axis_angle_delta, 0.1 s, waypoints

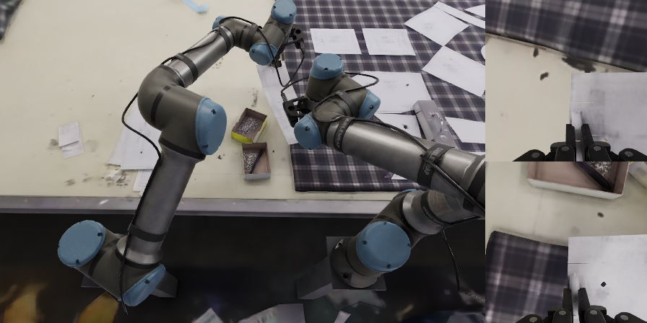R 383 -234 125, 0 0 -100, 96 26 0, 8. L 753 -137 126, 35 -1 -94, -90 -27 -34, 8. Camera -180 -17 925, 50 0 -86, 1 -100 1

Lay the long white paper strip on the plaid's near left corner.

right position: -1.4 -0.5 -0.1; rotation: -0.13 -0.03 -0.99 2.3; gripper: 0.0
left position: -1.1 -2.0 -0.4; rotation: -0.01 0.07 -1.00 2.3; gripper: 0.0
